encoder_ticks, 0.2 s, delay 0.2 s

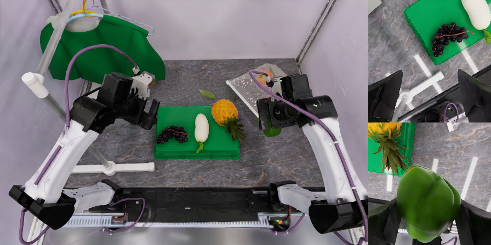R joints 9 64 75 -71 -1 -1, 223 -265 237, 49 10 -86, 19 -98 0, 71. L joints -30 65 80 -62 1 1, 234 168 284, 58 -36 -73, -52 -86 2, 84. Camera -178 10 942, 50 3 -87, 1 -100 -3
2149,2773,2900,1239,2042,2039,71,1708,2787,2961,1340,2063,2057,84

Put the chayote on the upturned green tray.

2392,2998,3006,1350,2093,2121,31,1708,2787,2961,1340,2063,2057,84
